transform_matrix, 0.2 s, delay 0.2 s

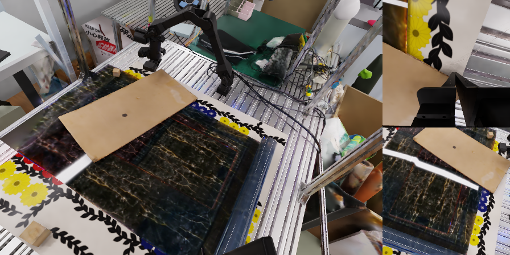R 105 -384 16, 1 -3 -100, -96 -27 0, 0. Camera 891 190 797, -57 -21 -79, -50 86 13
matrix: 0.270 -0.963 0.008 0.105 -0.962 -0.270 -0.032 -0.384 0.033 0.001 -0.999 0.016; gripper: 0.000

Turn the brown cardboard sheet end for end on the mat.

matrix: 0.282 -0.960 -0.002 0.105 -0.959 -0.282 0.012 -0.361 -0.012 -0.001 -1.000 0.016
